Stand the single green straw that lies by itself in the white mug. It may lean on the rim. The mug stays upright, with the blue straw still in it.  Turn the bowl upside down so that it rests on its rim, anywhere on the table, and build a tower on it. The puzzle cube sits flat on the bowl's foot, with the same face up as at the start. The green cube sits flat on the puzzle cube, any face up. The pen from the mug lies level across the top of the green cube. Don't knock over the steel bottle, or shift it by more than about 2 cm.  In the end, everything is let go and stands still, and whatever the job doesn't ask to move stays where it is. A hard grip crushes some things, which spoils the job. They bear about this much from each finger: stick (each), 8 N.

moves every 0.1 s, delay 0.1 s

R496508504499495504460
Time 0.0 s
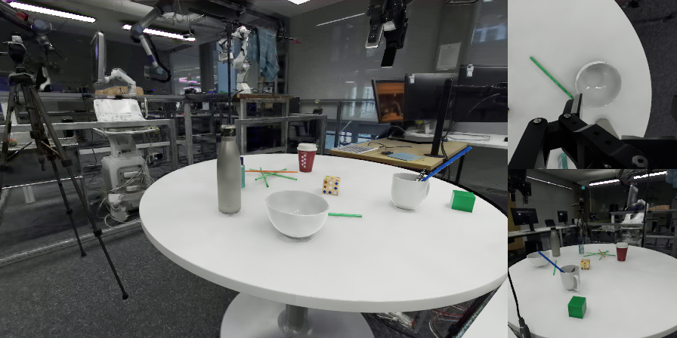C515 R561481378479597484432474431087e657409300

R492516507497489507460
R483532515495480515460
R476545522494473522467
R470558529495470528477
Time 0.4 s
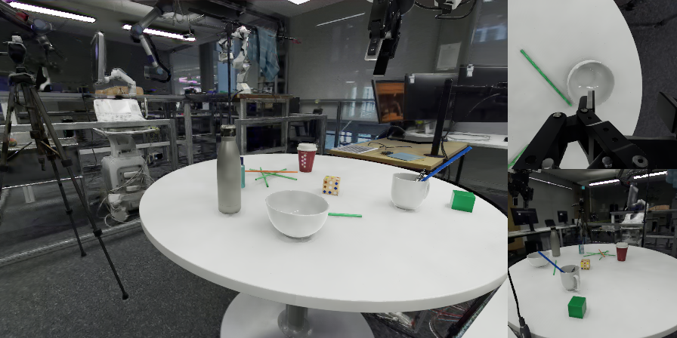C515 R558487380472593477447465423054e654408305

R467565533497469531488
R464568535502472533500
R462568536506474535500
R462569538512479535500
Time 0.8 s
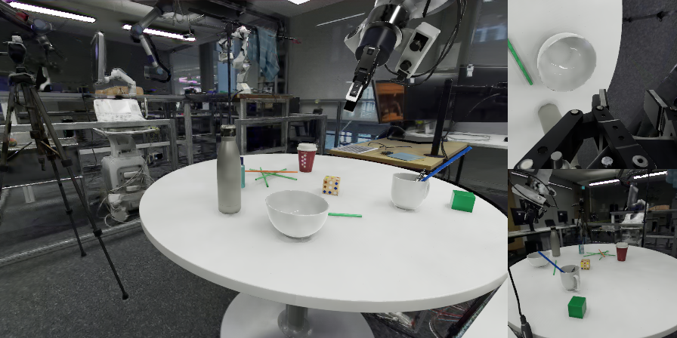C515 R549506388452579463486451414042e643407320

R461569539516482535500
R462568541520487532500
R462567543523490529500
R466560540523494523500
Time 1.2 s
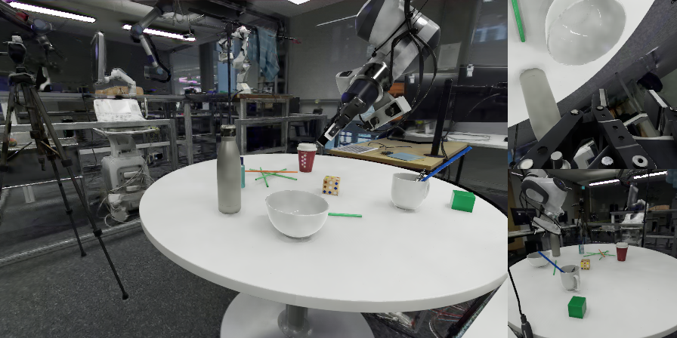C515 R541524395434565464512462408042e629410333

R470553537522496518500
R476539531518498512500
R480527525515499509500
R486513519510500506500
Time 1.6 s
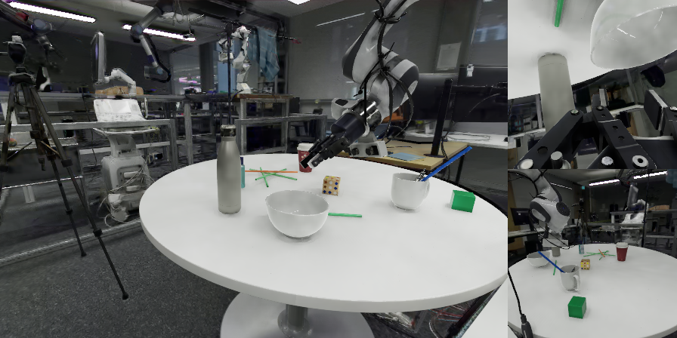C515 R533541403423558473521483404042e616417344

R491504515507500504500
R495498512505500502500
R497496511504501502500
R497497509503501501500
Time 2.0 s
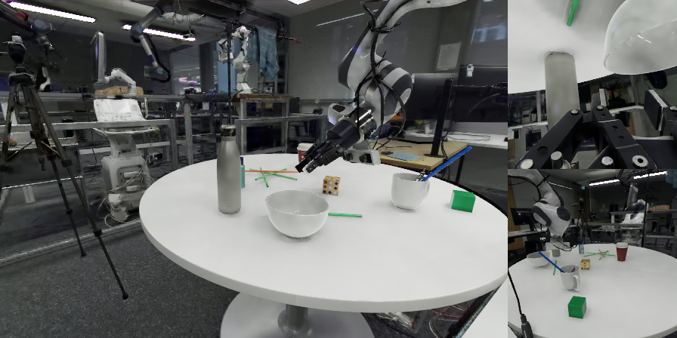C515 R531542404422557474522487403042e613419346

R498497508503501501500
R498498506
R499499504
R499499502
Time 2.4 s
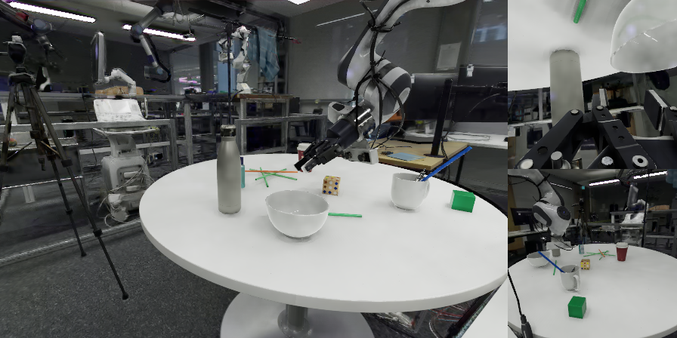C515 R531542406422557476522489403042e614419346

hold
hold
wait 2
R495510497
R489520495
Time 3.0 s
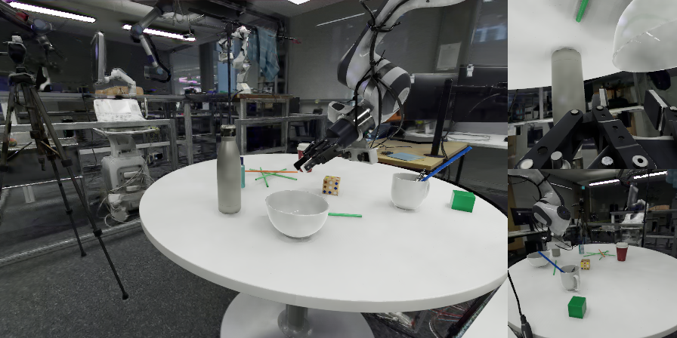C515 R530542407421557477521490403042e613419346

R483531492
R480540491
R482538493
R484533496
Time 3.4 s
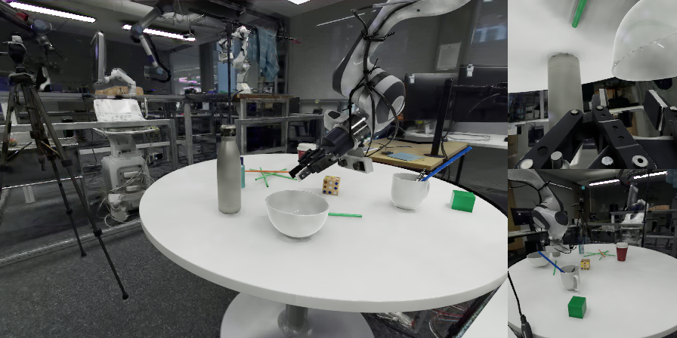C515 R526550403421557477521489403042e609423349

R487527499
R488522500
R489519500500499500484
R489518499500499500484
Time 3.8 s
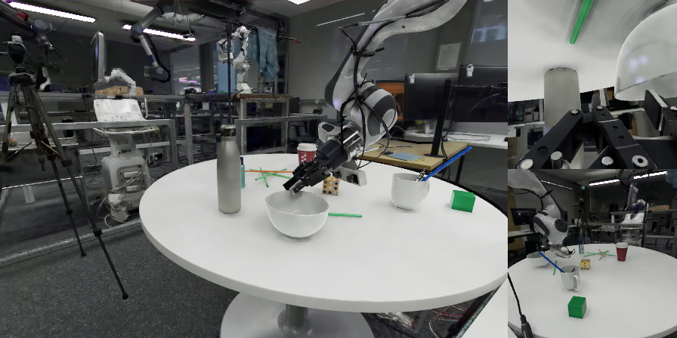C515 R523556403421557477521489403040e605427352

R492513499500499499486
R494509500
R497505500
R498503500
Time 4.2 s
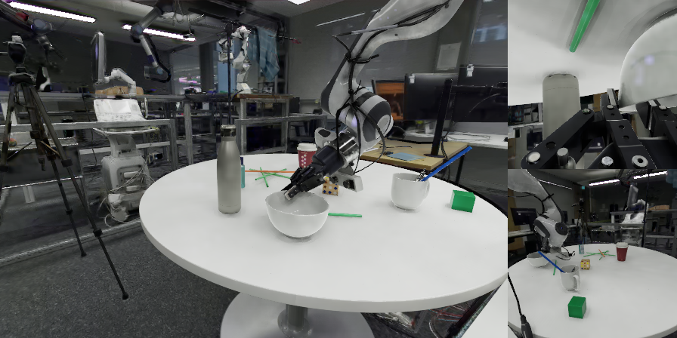C515 R521559403421557476521489403025e603429353

R498502500
R498502499
R499502499
R499503499
R500502500
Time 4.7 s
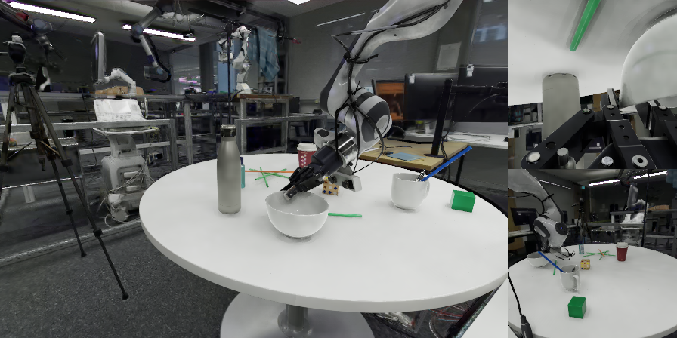C515 R520559402421557476522489403025e602429353

hold
R501500502
hold
hold
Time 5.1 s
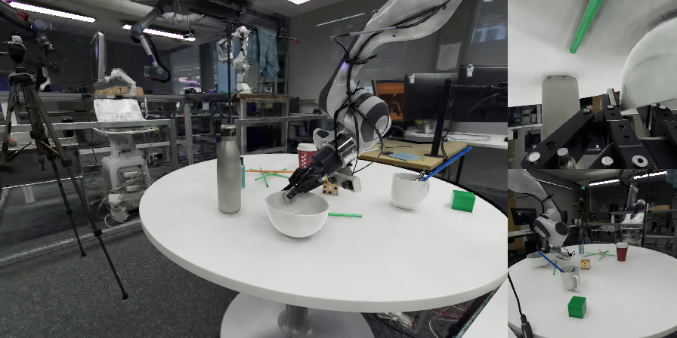C515 R521560402422557476522489403025e602429353

hold
hold
hold
R500499499500500501474
R500499499500500501474
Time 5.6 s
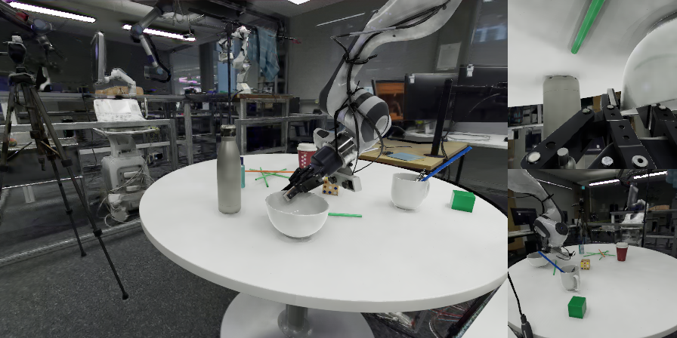C515 R521560403422557476522489403024e602429353

R500499499500500500477
R500499499500500500487
R501500498500500500492
R501500498500500500492
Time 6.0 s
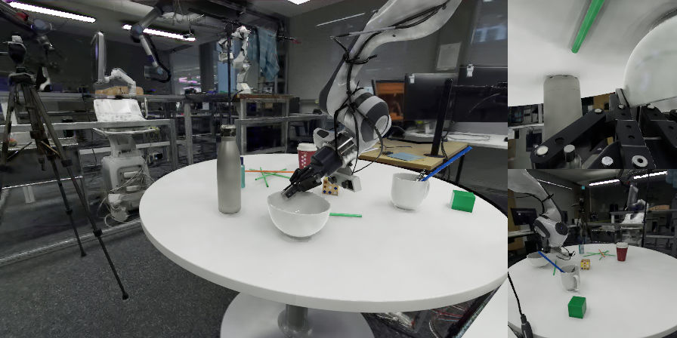C515 R520560403421557476522489403008e602429353

R501500498500500500492
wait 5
R501499498
R501488498
R501476498
R503456500498501500492
R505437502495503500492
R516435510486509499492
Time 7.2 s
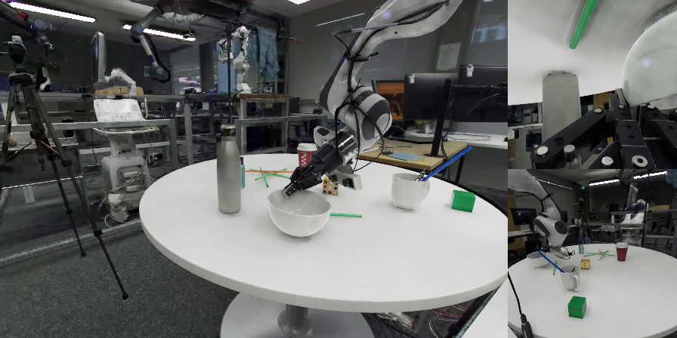C515 R521555403422557476521488403008e604427351

R526439516477514498492
R542457524464521497492
R553473529453526497492
R559485534445529496492
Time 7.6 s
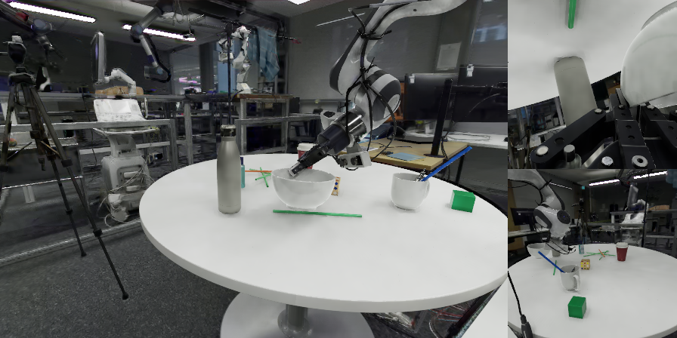C515 R527544408420555477505467406008e611422349

R560491536441530496492
R556493536439528496492
R552495536437526496492
R548495538436524495492
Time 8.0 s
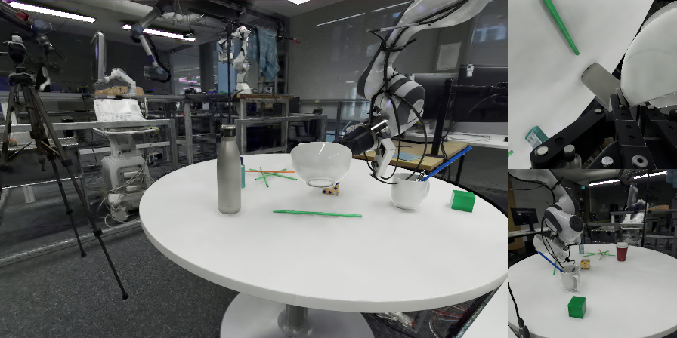C515 R548544419414544476473419448008e616425358

R547495540434522495492
R547494540433520495492
R548493540433519496492
R550491540432517496492
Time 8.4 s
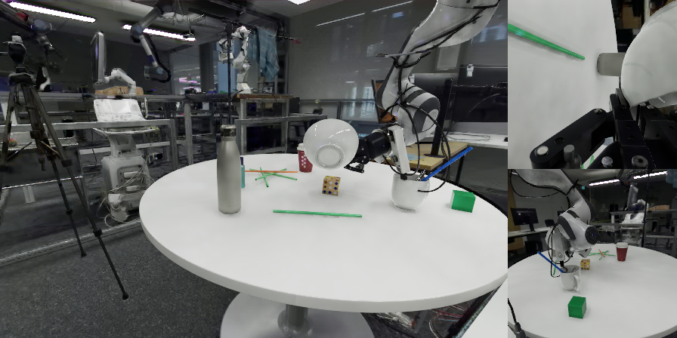C515 R561545429409534475463407506008e620431367

R552488539432515496492
R553487539432512497492
R554488539431510497492
R555492539431508498492
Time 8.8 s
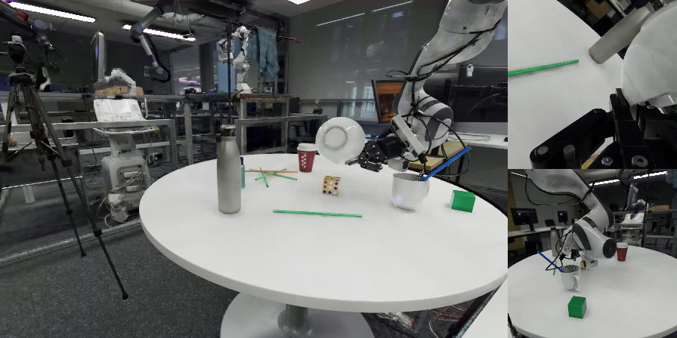C515 R576545439405521476468435569008e626440377

R557497539431506498492
R558501539432503499492
R559503540433502500492
R556503539438500501492
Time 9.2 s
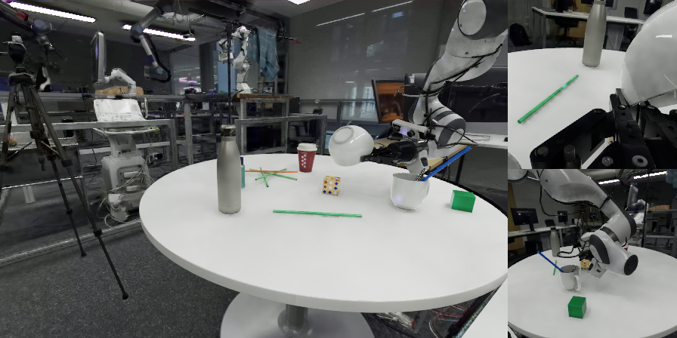C515 R592546450403510478477495597008e635452387

R552502539443499502492
R543503532454498504492
R534503527463497504492
R523505518475496505492
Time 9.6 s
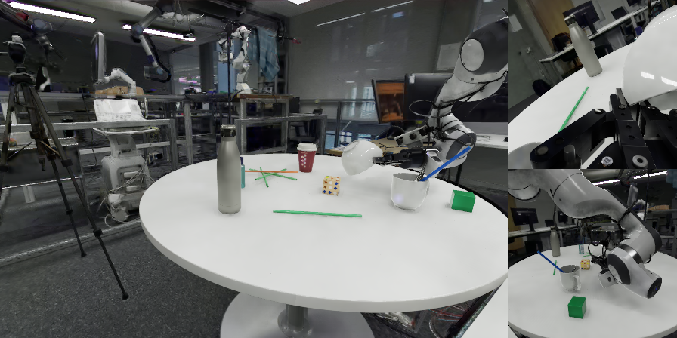C515 R608551460402499481484551585008e646468393

R515504512483496505492
R509504507489495505492
R506503505493496505492
R506502504496496505492
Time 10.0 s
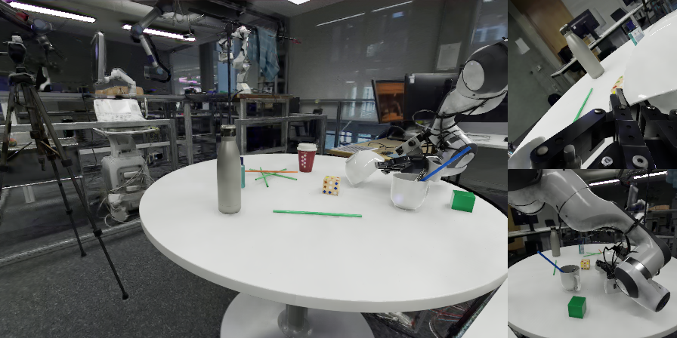C515 R611555463402496481483561578008e651476395

R506507502496497503492
R506506502496497502492
R505505501496498502492
R505504501496498501492
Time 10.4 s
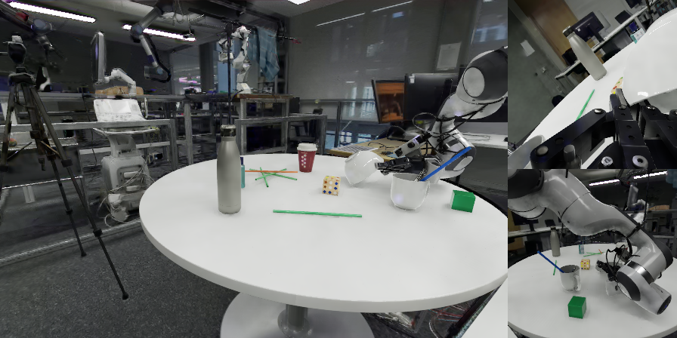C515 R611556463402494480480560577008e652480395

R504503501496498501492
R504503501496498501492
R504503500496498501492
R504503500497498501492
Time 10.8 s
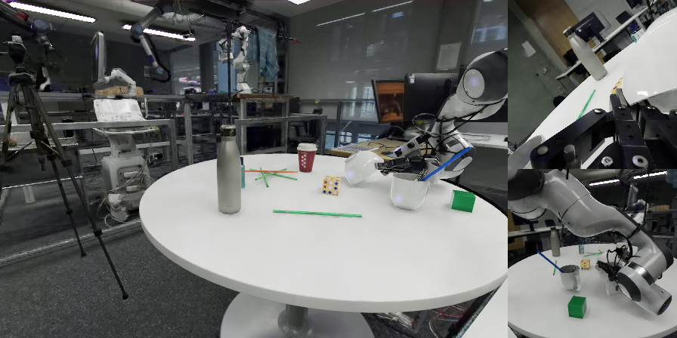C515 R611556463402493480480561576008e652481395

R504504499
R502503499
R501502499
hold
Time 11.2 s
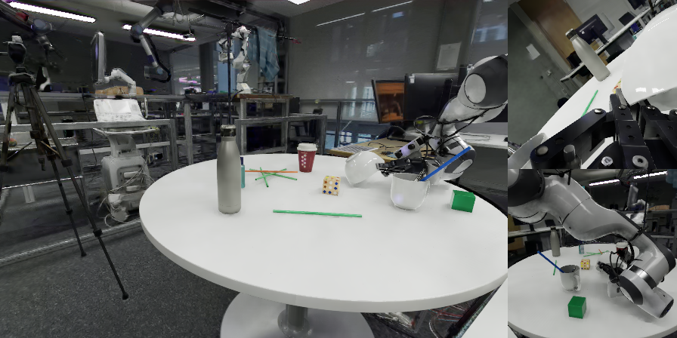C515 R613557464403491479478563575008e654483395

hold
R498500499
R499500498
R499500498
R499500498
R499500498
R499500498
R499500498
R501502495501500495532
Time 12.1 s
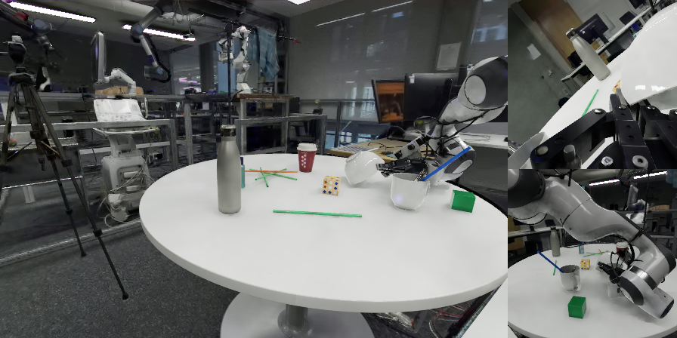C515 R613557464403491478478563574008e654484395

R504503492502500492532
R506505490503500488532
R508505489505502486528
R508502490506503486519
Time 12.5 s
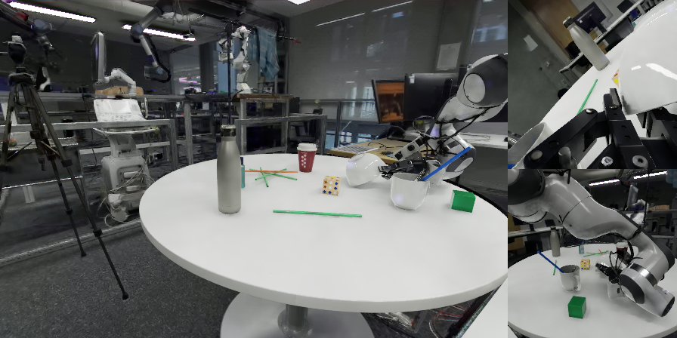C515 R614561461403500476482565574030e652481395

R508500490506503486509
R507500492506503486500
R507502493506503487500
R506504495506503487500
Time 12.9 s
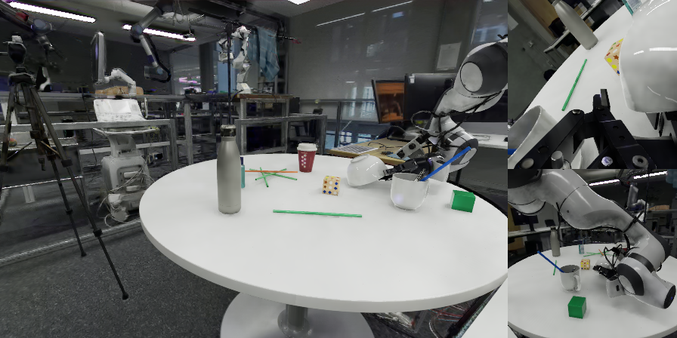C515 R616564459404514475490564576040e648475395

R507505495506503487500
R507506496506503487500
R506506496506503487500
R506506496506503487500
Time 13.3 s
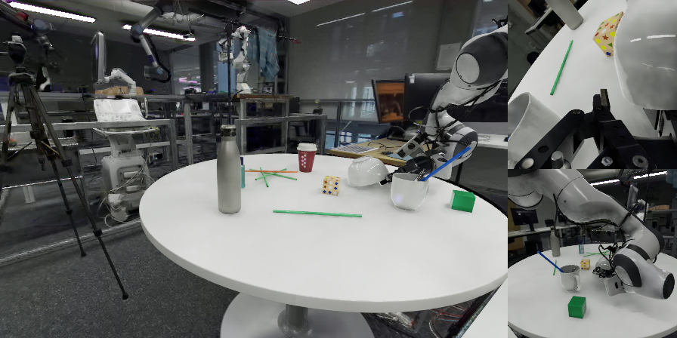C515 R618569458408530476500562578040e643469394

R505505496506502487500
R505504497506502489500
R504502497506502490500
R503497498505502494500
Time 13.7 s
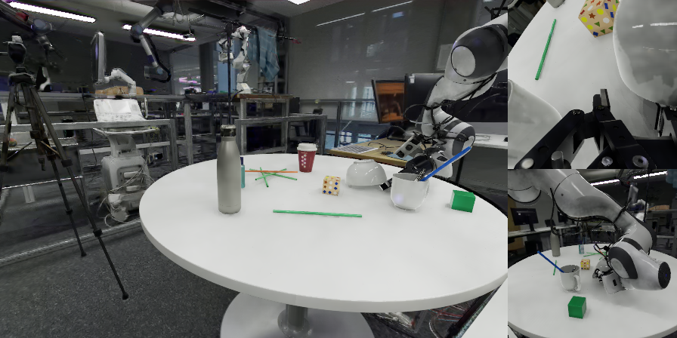C515 R619573457413543477508559580040e638465392

R503495498504503497500
R503495498504503499500
R504495498503503500500
R504494499503502500500
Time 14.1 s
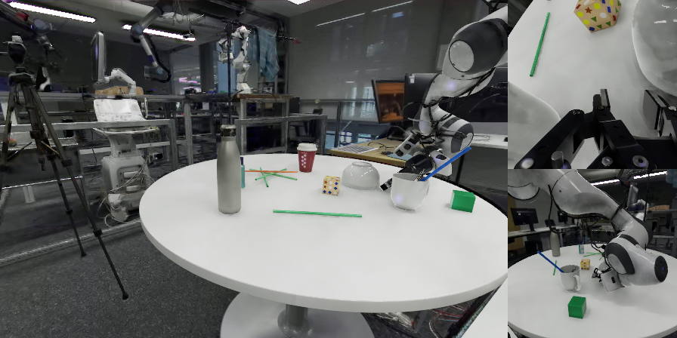C515 R619573457414546478510558581040e637463392

R504494499503502500500
R502494500503502500500
R500495500
R499496501
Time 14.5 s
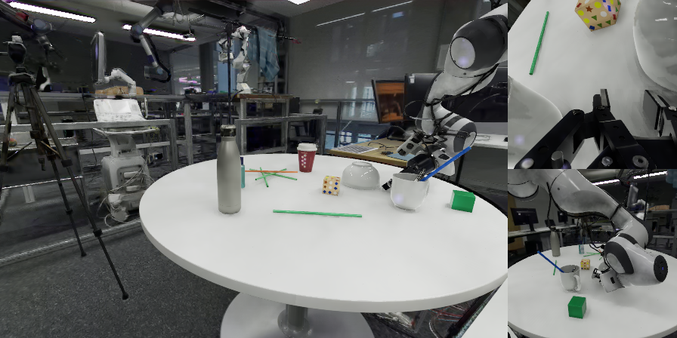C515 R621573456414547479511557582040e637461391

R498498502
R498500502
R499502502
R500502502
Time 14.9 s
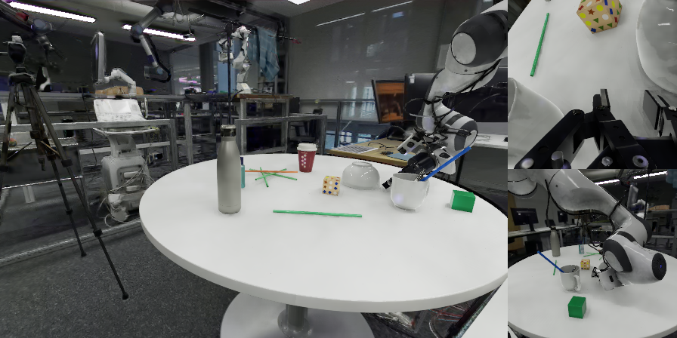C515 R620572456414547480512556582040e636460390

R501502502
R501502502
R501502501
R501502501
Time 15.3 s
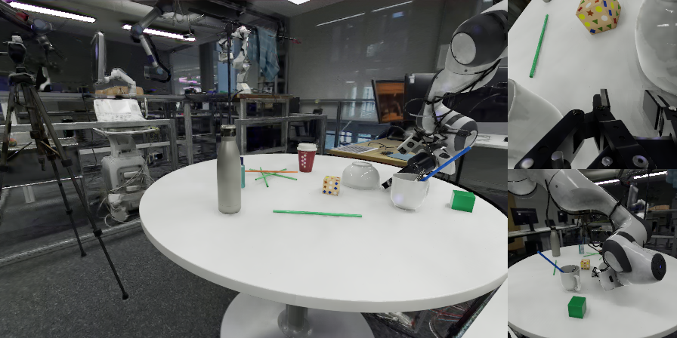C515 R620572456414547481512556582040e636460391

R501502501
R501502501
R510502503
R520502505
R531501508
R538500510
R531491508501496501500
R522483504501492501500
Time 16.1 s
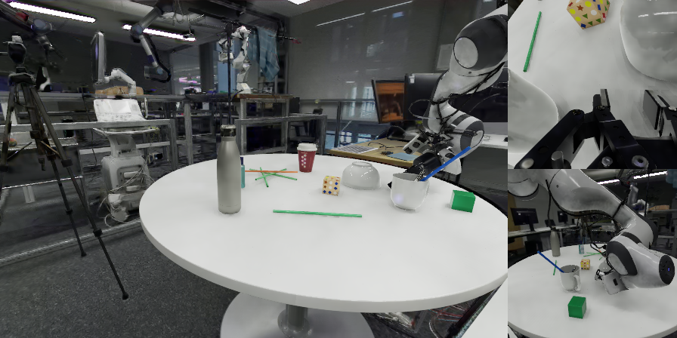C515 R628572459414548484515554583040e639461391

R501466500504485499500
R484452499507480498500
R466443498512472495540
R454438496517466493540
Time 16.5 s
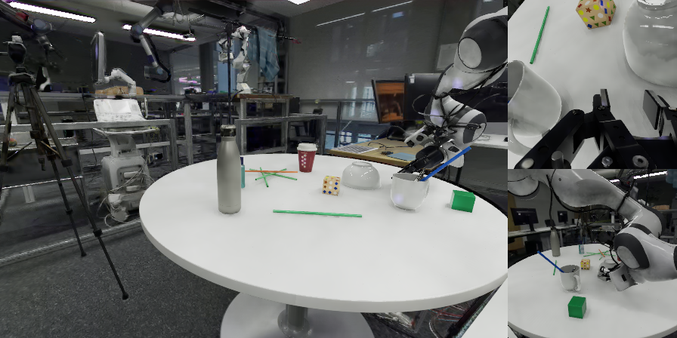C515 R629565461416550478506548587041e640460391

R445447494520460491540
R441458494522457490535
R441476495524456490526
R444490497526456489517
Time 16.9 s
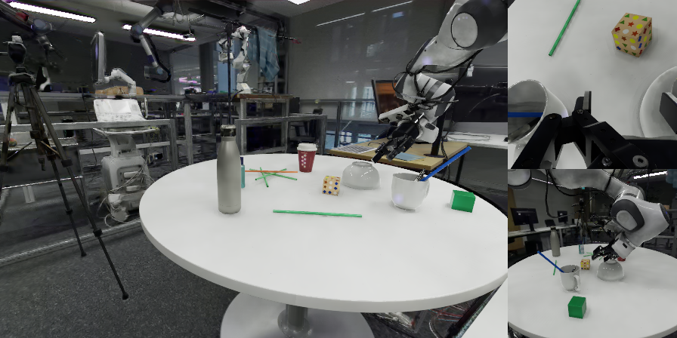C515 R612550462432562461474530592075e630452386

R446501499526456489507
R447505500526456490500
R449508502525457490500
R450509503525458491500
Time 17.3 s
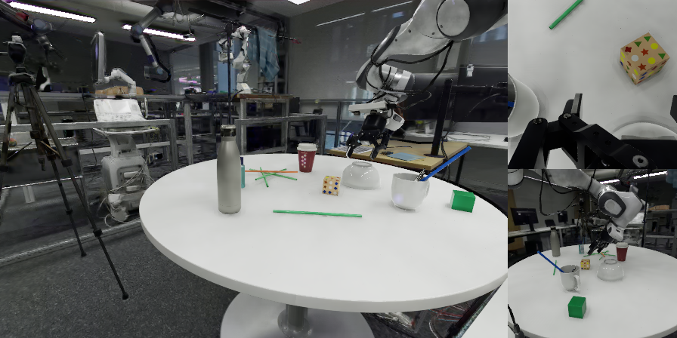C515 R593550462458579456438510578087e616449381

R458509503522464492500
R464509503519468493500
R477506502514476495500
R487504501510482496500
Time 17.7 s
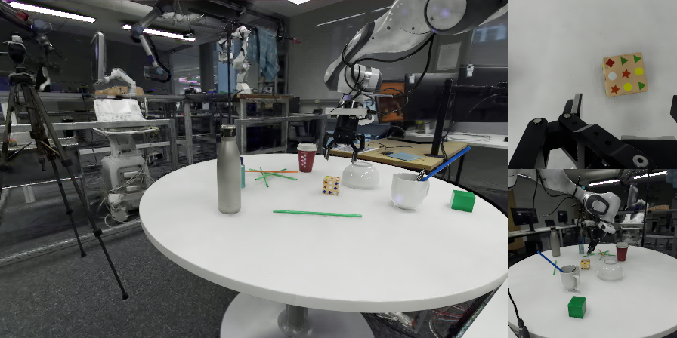C515 R577554463480591464415501552087e605449375

R498502500505489498500
R504500500503494499500
R507499499501497499500
R507499499
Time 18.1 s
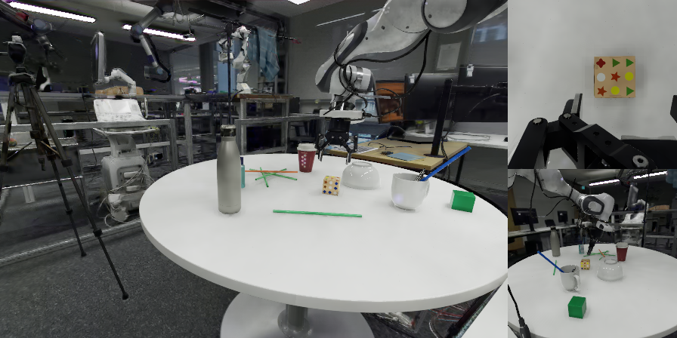C515 R573555464485594468410500543087e602449373

R506498498
R505497499
R504497499
R502497498
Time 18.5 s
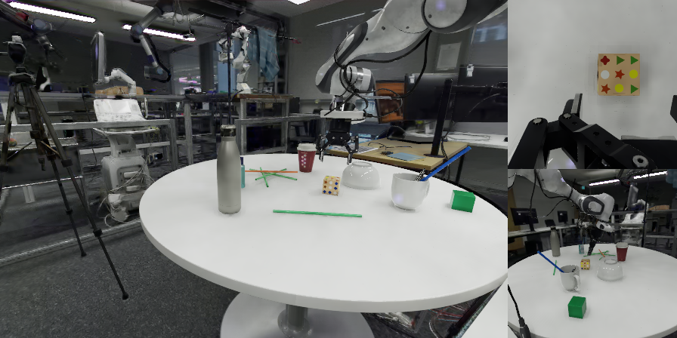C515 R575556464487594468409501542087e603449373

R500497498
R499497498
R499498499
hold
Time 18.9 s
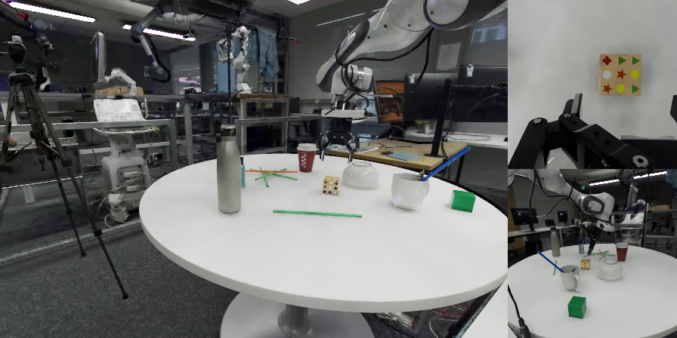C515 R575555463486594468409500541087e603448373

hold
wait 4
R498510497
R496520494
R493534489
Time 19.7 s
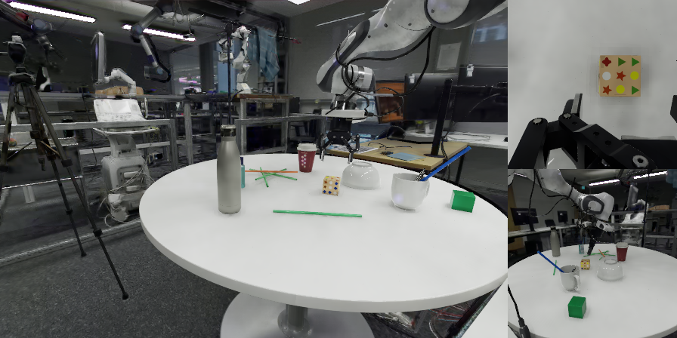C515 R575556463486594468409500541087e603448373

R491544486
R492545487
R492542489
R493533493501500500484
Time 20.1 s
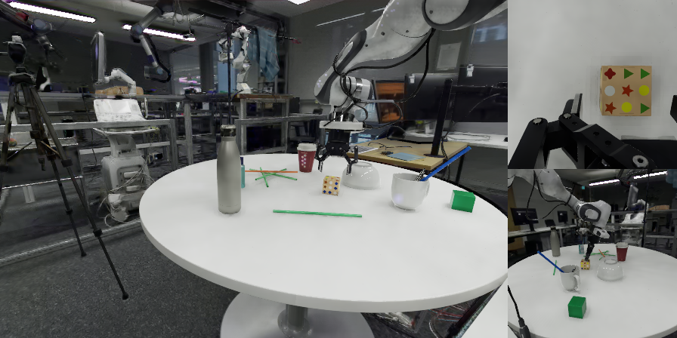C515 R573567458487594468409501541087e602450373

R494525496501501500484
R495516499501501501487
R496509501
R497506502
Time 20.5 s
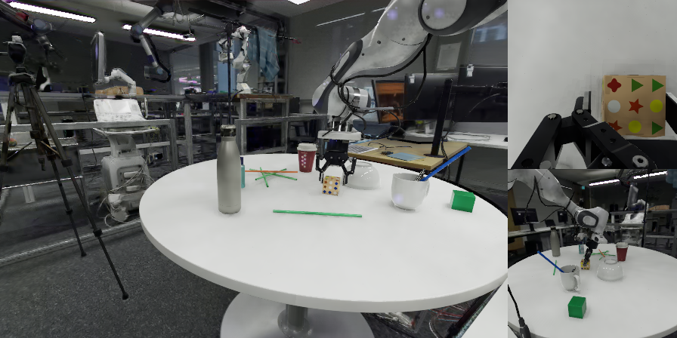C515 R572573456487594468409502541071e600452373

R497504502
R497504502
R497504502
R498504502
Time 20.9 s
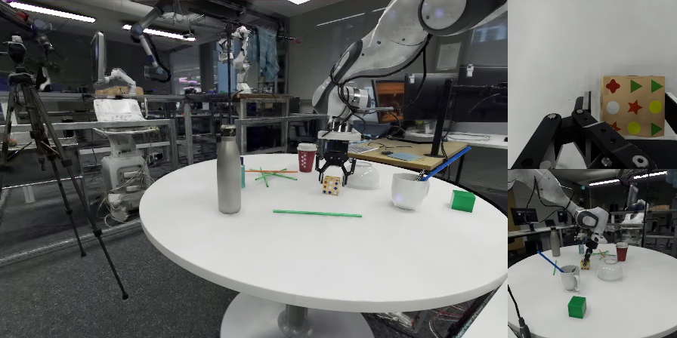C515 R571573456486594468409500542071e600452373

R500504502
R501503502
R501502502
hold
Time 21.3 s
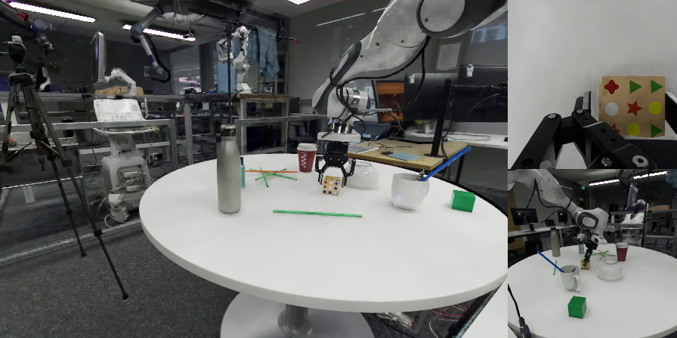C515 R571574457486594469409500542071e600452373

hold
R499499502
R499499502
hold
hold
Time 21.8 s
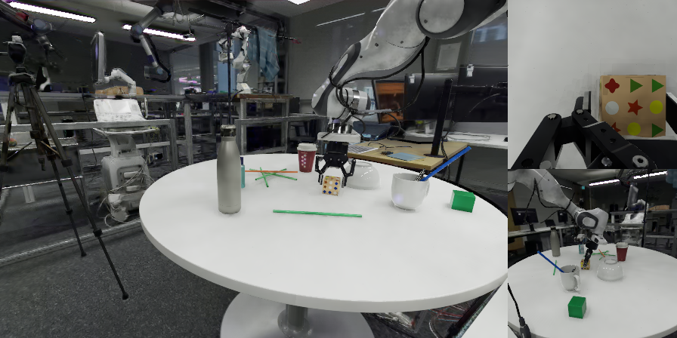C515 R571574457486594469409500542071e599453373

hold
hold
hold
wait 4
R501499499499500500460
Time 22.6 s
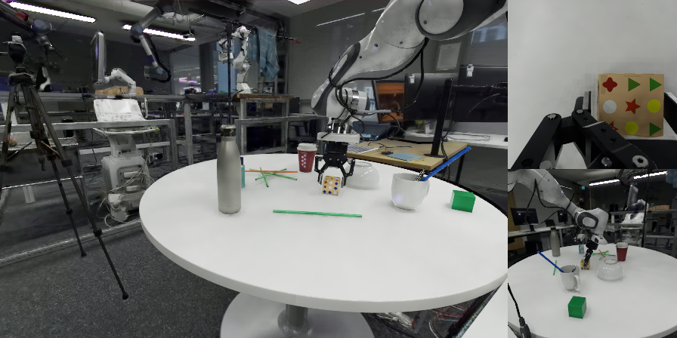C515 R571574457486594469409500542071e599453373

R501499499499500500460
R500499499499500500460
R500499499499500500460
R500499498499500500460
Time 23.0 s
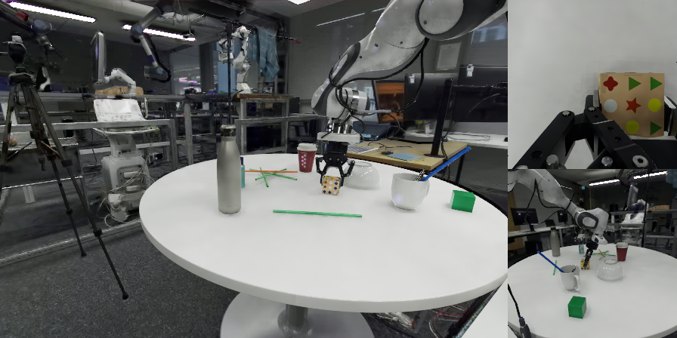C515 R571574457486594469409500542054e599453373

R500499498499500500460
R500499498499500500460
hold
hold
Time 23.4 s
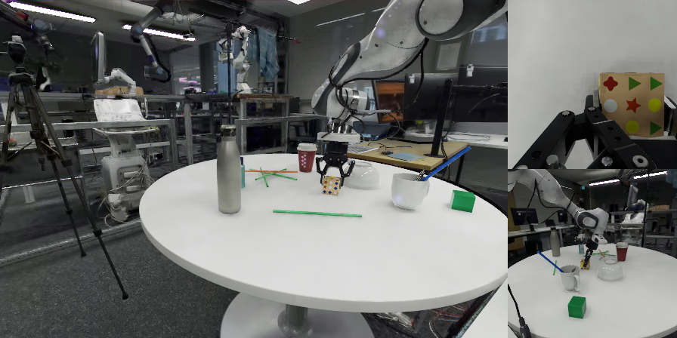C515 R571574457486594468409500542053e599453373

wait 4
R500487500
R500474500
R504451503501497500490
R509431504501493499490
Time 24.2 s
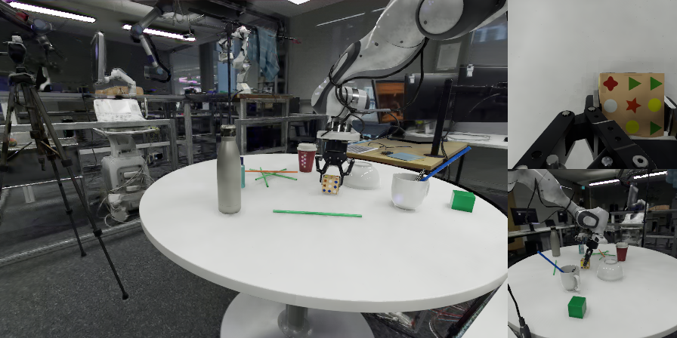C515 R571570458486594468408500540053e600451373

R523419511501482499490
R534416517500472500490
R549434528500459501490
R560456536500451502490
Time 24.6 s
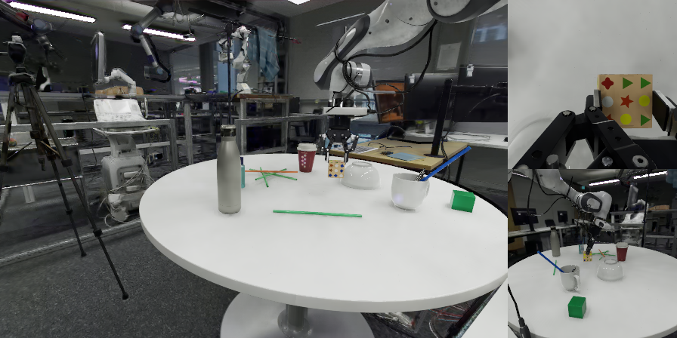C515 R579546463495594466402501518043e605447373

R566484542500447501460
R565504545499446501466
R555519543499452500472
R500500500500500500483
